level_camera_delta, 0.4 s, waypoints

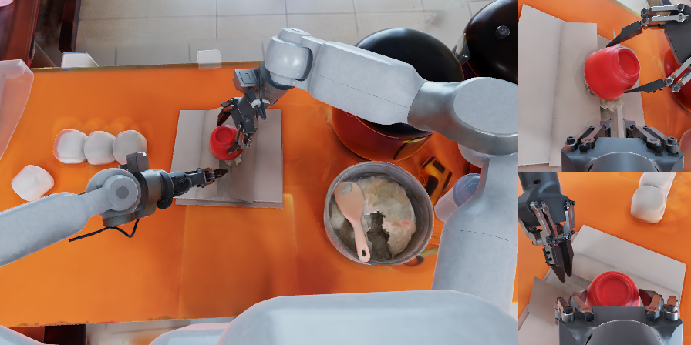R -86 874 383, -47 86 -18, -37 0 93, 78. L -91 886 300, 61 68 41, 76 -65 -7, 19. Camera 964, 0 95 32, 100 0 0

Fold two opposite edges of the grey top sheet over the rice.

R500501499500500501494 L501490488500500504501
